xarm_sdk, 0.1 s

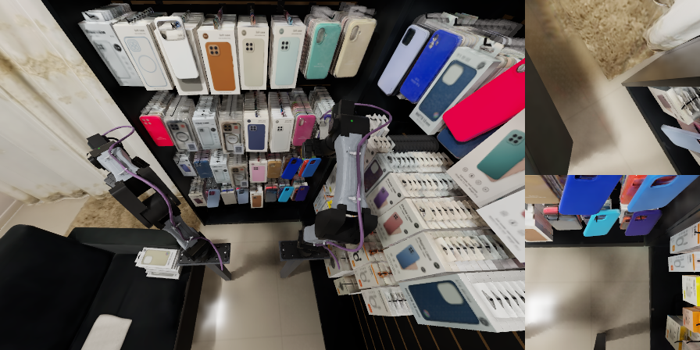R 277 -257 611, 48 -1 -88, 0 -100 1, 93. L 273 508 491, 30 34 -89, 85 -52 9, 93. Camera -183 -5 1092, 60 -5 -80, -5 -100 2
right.set_servo_cartesian([276.8, -257.5, 611.2, 179.2, -28.5, 0.2])
right.set_gripper_position(850)
left.set_servo_cartesian([273.1, 508.0, 490.9, 174.1, -26.4, 61.0])
left.set_gripper_position(850)

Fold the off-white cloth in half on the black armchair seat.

left.set_servo_cartesian([253.6, 548.4, 471.3, 172.8, -27.4, 71.7])
